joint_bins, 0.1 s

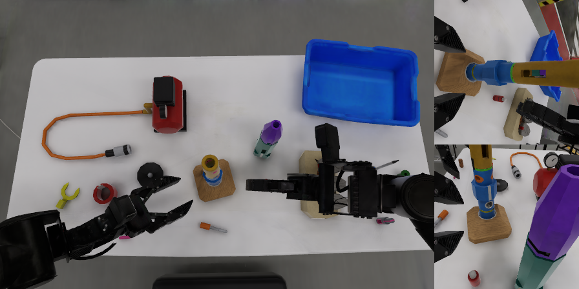R joints -31 -52 41 -98 -129 52 -30, 399 -88 134, 13 68 -72, 3 -73 -68, 38. L joints 90 121 37 -112 62 -20 6, 387 89 112, 44 -75 -50, -86 -51 0, 57. Camera 302 -1 849, 27 1 -96, 0 -100 -1

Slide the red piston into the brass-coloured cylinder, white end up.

119 131 134 126 138 136 116 92 128 128 128 128 128 128 128 143
